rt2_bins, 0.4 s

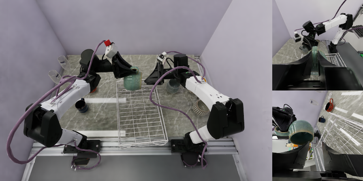R 298 -65 260, 14 96 -26, 32 -29 -90, 47. L 282 12 371, 0 -100 10, -99 1 10, 17. Camera -119 10 854, 51 -2 -86, -1 -100 1

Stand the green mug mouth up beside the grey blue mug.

0 118 158 114 128 133 133 117 128 128 128 128 128 128 255
